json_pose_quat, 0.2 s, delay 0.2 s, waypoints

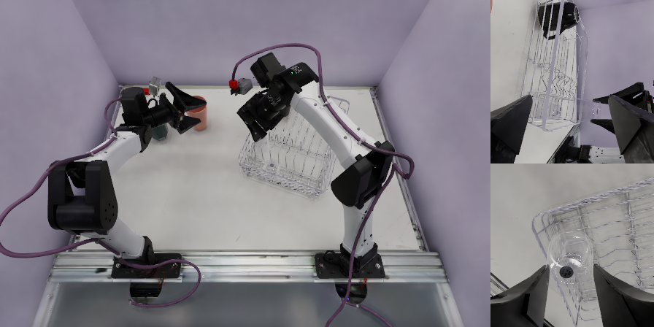R 349 -34 226, 21 38 -90, 79 -61 -7, 49. L 428 159 227, 65 -72 -25, -1 -33 94, 87. Camera -111 12 855, 49 0 -87, 0 -100 0
{"right": {"position": [0.349, -0.034, 0.226], "rotation": [0.127, -0.878, -0.423, -0.182], "gripper": 0.049}, "left": {"position": [0.428, 0.159, 0.227], "rotation": [0.544, 0.764, 0.197, 0.285], "gripper": 0.087}}

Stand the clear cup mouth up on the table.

{"right": {"position": [0.359, -0.020, 0.244], "rotation": [0.293, -0.887, -0.285, -0.214], "gripper": 0.006}, "left": {"position": [0.378, 0.109, 0.257], "rotation": [0.605, 0.719, 0.218, 0.263], "gripper": 0.088}}
